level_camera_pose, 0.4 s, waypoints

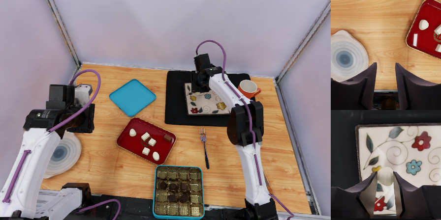R 181 783 659, -2 82 58, 100 0 4, 30. L -267 654 372, 5 81 58, 100 0 -8, 34. Camera 847, 2 83 56, 100 -3 0
R545696415498582558600500504030 L433664343505581558600500492034

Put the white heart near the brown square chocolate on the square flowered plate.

R545702414497582557600500506018 L433664343505581558600500492033
